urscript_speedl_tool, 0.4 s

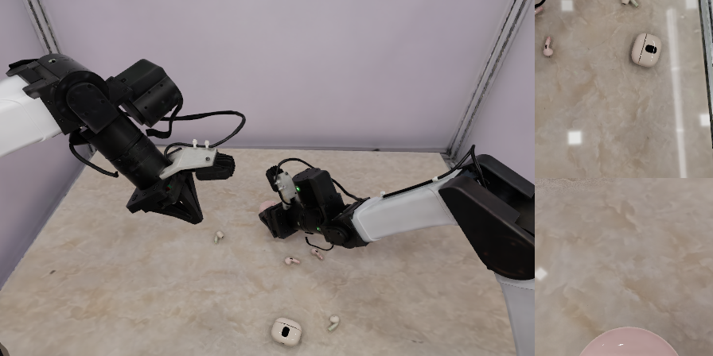R 12 585 550, -57 54 63, 77 9 63, 49. L -112 387 357, 52 85 -7, -6 -5 -100, 0. Camera 657, 0 66 75, 100 0 0

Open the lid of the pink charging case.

speedl(in_tool([0.037, -0.222, -0.117, 0.75, 0.59, -0.17]), a=5) # right
rq_move(146) # right
speedl(in_tool([0.041, 0.058, 0.053, -0.03, -0.13, 0.08]), a=5) # left
rq_move(255) # left
